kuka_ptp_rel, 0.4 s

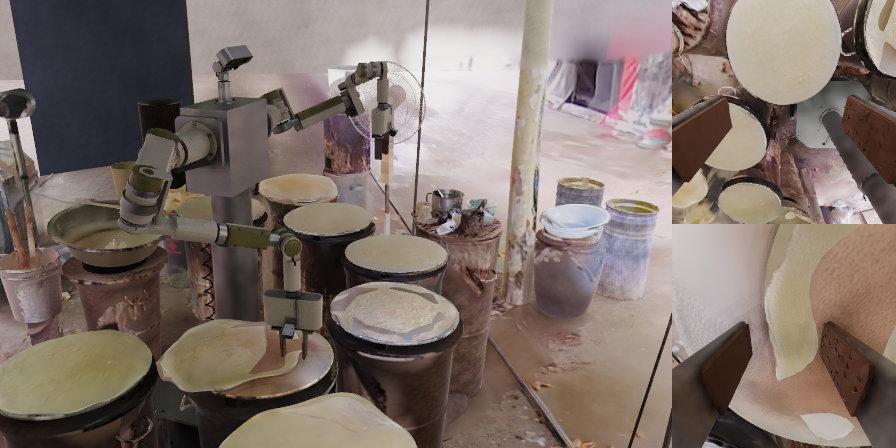R joints -24 28 -106 -107 -73 -51, 422 -446 66, 0 0 -100, -99 -13 0, 50. L joints -25 36 -107 -110 105 -56, 419 379 417, 0 1 -100, 1 -100 -1, 84. Camera 985 -1676 916, -32 88 -34, 94 34 0

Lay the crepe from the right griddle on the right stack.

R: PTP_REL {A1 -0.48, A2 0.22, A3 0.38, A4 -0.33, A5 0.40, A6 -0.05}
R: GRIP(49.9)
